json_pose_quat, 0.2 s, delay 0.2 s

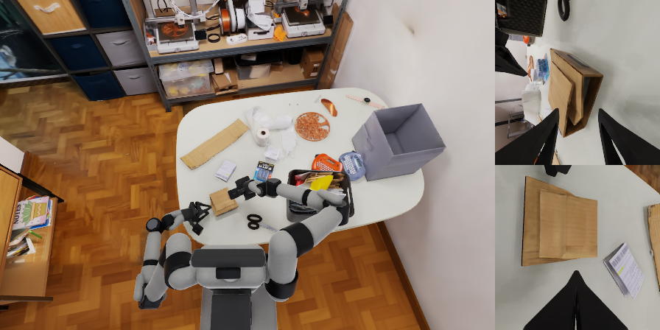R 381 -2 93, 11 60 -80, 85 37 39, 0. L 305 137 48, 35 -81 -47, -35 35 -87, 43. Camera -98 -37 1290, 46 -2 -89, -1 -100 1
{"right": {"position": [0.381, -0.002, 0.093], "rotation": [0.109, -0.476, -0.820, -0.300], "gripper": 0.000}, "left": {"position": [0.305, 0.137, 0.048], "rotation": [0.056, -0.250, 0.821, -0.511], "gripper": 0.043}}

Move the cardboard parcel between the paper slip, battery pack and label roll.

{"right": {"position": [0.370, -0.025, 0.105], "rotation": [0.108, -0.510, -0.809, -0.271]}, "left": {"position": [0.330, 0.129, 0.040], "rotation": [0.037, -0.258, 0.809, -0.526], "gripper": 0.044}}
